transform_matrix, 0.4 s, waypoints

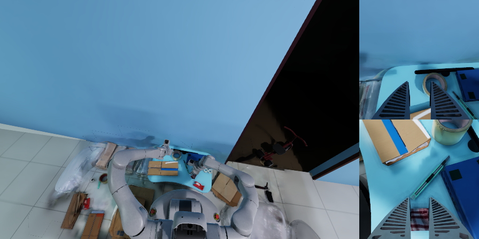R 512 -51 30, 13 27 -95, 91 -42 1, 41. L 655 169 182, 56 -11 -82, -19 -98 0, 47. Camera -50 47 1408, 66 3 -75, 6 -100 2
right matrix: 0.396 0.909 0.131 0.512 0.868 -0.417 0.269 -0.051 0.300 0.007 -0.954 0.030; gripper: 0.041
left matrix: 0.803 -0.190 0.564 0.655 -0.157 -0.982 -0.108 0.169 0.575 -0.001 -0.818 0.182; gripper: 0.047

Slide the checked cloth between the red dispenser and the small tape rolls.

right matrix: 0.396 0.910 0.123 0.505 0.869 -0.414 0.270 -0.060 0.296 0.000 -0.955 0.018; gripper: 0.042
left matrix: 0.803 -0.189 0.565 0.655 -0.156 -0.982 -0.107 0.169 0.575 -0.002 -0.818 0.182; gripper: 0.048
